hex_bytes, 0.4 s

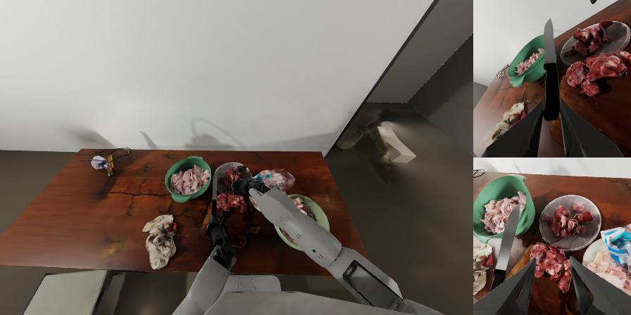R 0 727 401, -41 75 52, 90 24 35, 58. L -121 773 249, -34 42 84, 84 53 7, 26. Base. Camera 922, 0 77 63, 100 1 0

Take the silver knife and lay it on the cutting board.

75B60965BA76615BAB59A9A988C90492980C8FCD36800800800
